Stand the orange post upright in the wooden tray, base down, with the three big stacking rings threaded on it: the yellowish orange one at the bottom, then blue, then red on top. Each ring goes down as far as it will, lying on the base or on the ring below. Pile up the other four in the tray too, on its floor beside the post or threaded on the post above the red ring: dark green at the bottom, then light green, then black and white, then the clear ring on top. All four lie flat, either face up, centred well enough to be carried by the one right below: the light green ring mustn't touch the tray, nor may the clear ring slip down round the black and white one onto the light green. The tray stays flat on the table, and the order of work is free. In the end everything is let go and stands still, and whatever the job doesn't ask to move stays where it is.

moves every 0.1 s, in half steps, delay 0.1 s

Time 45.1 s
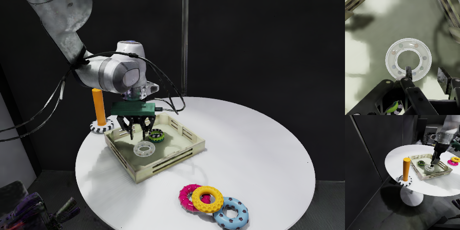C529 R468622424499600501400499501041e426481343

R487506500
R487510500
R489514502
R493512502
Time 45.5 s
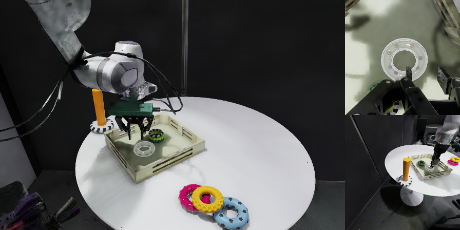C529 R466622424499600501400499502041e425481343

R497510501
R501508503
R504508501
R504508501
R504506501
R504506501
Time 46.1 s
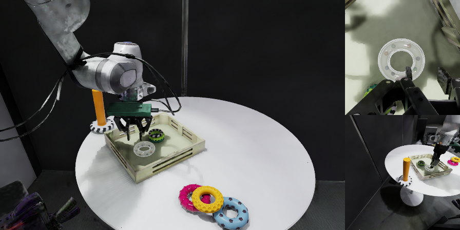C529 R465623424499600500400499502041e425481344

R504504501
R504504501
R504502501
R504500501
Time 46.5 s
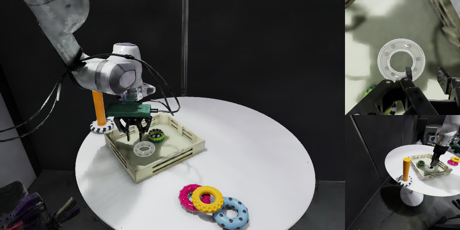C529 R465623424499600500400499502041e424482345

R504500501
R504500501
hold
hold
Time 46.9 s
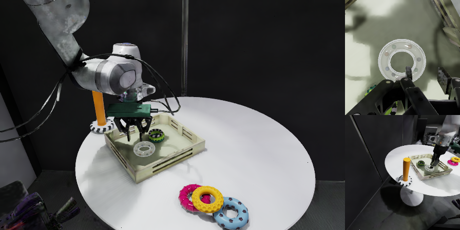C529 R465623424500600500400500502041e425482345

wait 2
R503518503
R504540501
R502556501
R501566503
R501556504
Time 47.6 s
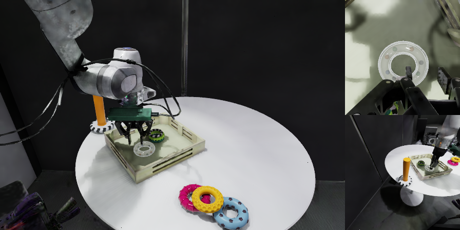C529 R465628423500600500400500502041e426484346

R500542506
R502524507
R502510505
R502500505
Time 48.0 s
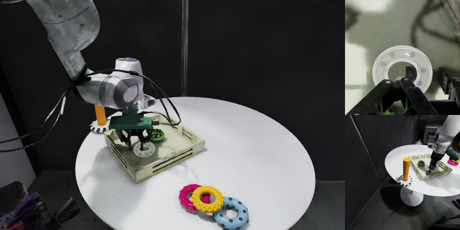C529 R465635423500600500400500502041e429488349

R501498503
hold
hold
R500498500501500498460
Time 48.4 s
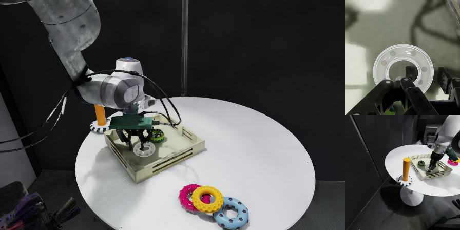C529 R465635424500600500400500502041e429488349

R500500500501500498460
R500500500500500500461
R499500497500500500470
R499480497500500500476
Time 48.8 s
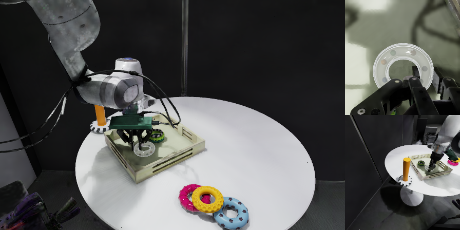C529 R465635424500600500400500502023e428488349

R499462497500500500476
R507428511500500500476
R511396523
R519400543
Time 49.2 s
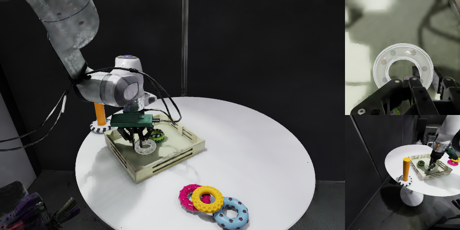C529 R467631426502600501400502502023e428487349

R524416559
R527440564497500508490
R525472563497500508490
R519496562499498510490
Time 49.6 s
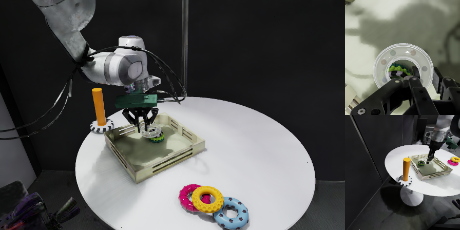C529 R472619434504600501400504503023e426485348

R514514558499498510490
R509518543499498510490
R504524533499498510490
R502524524497498509490
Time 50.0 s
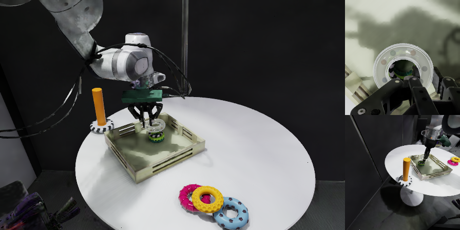C529 R476619441504600501400504503023e428489351

R500522517497498508490
R497518514497496508490
R497516508497496508490
R498516506498496506490
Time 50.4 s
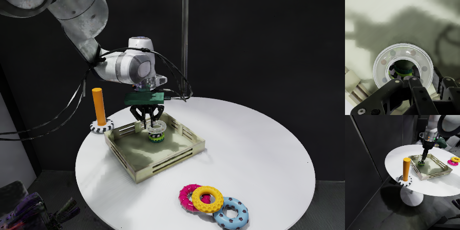C529 R476622443503600501400503503023e429493353

R497518503498496506490
R497518501498496506490
R497512503498496506490
R499508504499496504490
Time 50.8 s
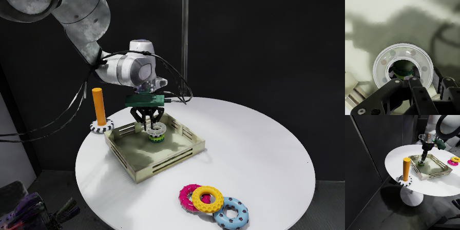C529 R476625444502600501400502503023e430494354

R499502504
hold
hold
hold
hold
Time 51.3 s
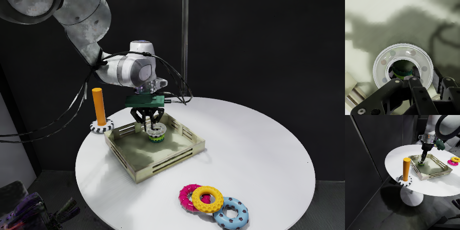C529 R476625444502600501400502503023e430495355

hold
hold
hold
hold
